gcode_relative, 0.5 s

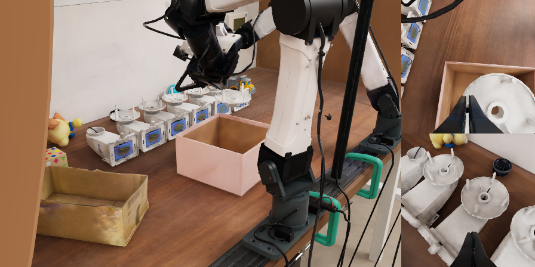R 511 -5 134, 61 52 -60, 65 -76 -1, 0. L 286 82 203, 14 -61 -78, -98 -19 -3, 4. Camera -289 807 480, 61 -69 -40, -75 -66 -1

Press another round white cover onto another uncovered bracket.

T2 G91 G1 X54.5 Y35.5 Z-5.5 A-0.2 B0.3 C13.1 S0.0
